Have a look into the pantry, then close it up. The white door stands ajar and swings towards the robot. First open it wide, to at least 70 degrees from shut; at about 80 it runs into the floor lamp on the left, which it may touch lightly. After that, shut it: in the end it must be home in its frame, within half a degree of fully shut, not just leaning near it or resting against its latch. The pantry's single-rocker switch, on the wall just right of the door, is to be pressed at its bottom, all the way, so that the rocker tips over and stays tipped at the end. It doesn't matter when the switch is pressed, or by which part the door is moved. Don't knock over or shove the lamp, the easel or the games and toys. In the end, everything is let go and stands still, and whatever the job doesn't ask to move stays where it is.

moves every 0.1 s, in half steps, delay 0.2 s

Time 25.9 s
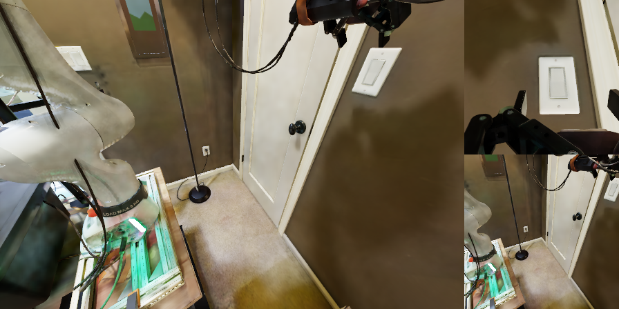C536 R580499362564571530457500590084e422453329

R506500502
R506500502
R506500502
R506500502
R506500502
R506500502
R506500502
R506498502
R504498501
R504496501
R504498501
R502498501
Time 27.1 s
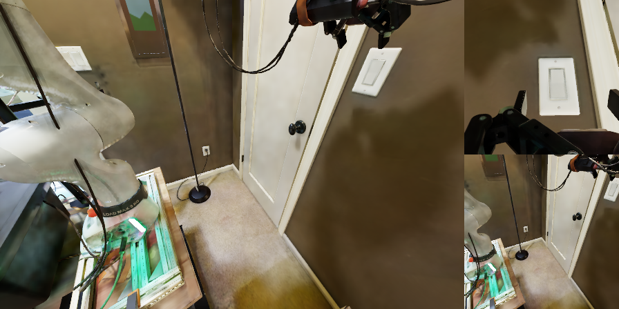C536 R580500362563571530457500590084e422453329

hold
hold
hold
hold
hold
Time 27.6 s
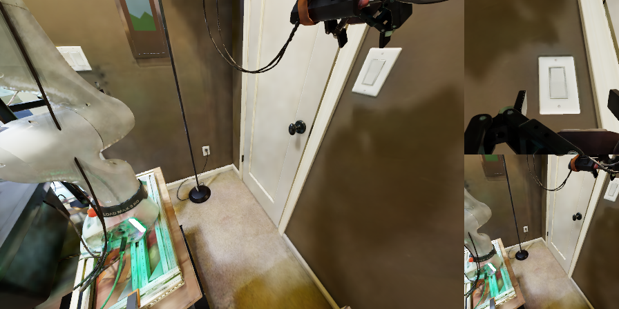C536 R580500362563571530457500590084e423453329

hold
hold
hold
hold
hold
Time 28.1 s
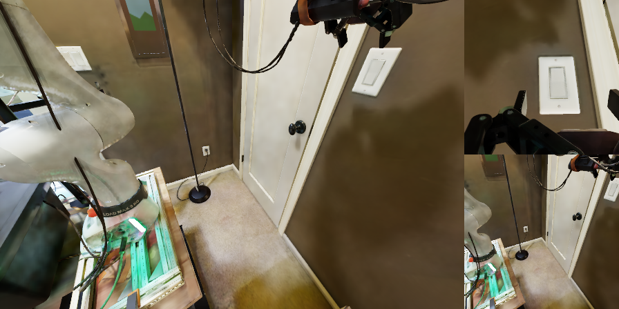C536 R580500362563571530457500590084e423453329

hold
hold
hold
hold
hold
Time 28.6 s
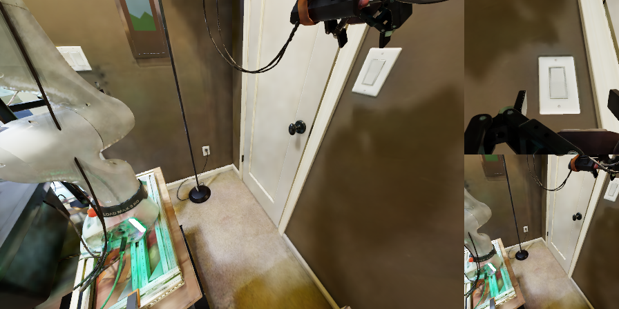C536 R580500362563571530457500590084e423453329

done
